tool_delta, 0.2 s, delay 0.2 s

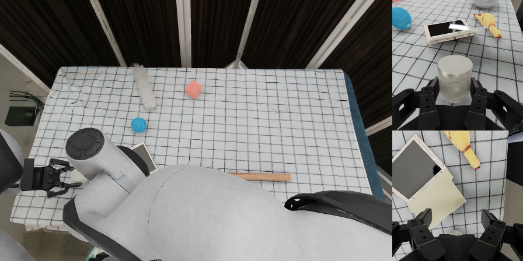R -272 697 118, -20 98 -4, -19 -8 -98, 74. L -431 782 139, 79 60 16, 18 2 -98, 45. Camera 830, 1 92 38, 100 -1 0

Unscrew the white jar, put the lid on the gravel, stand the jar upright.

R428499512496495528499 L500500500500500500460
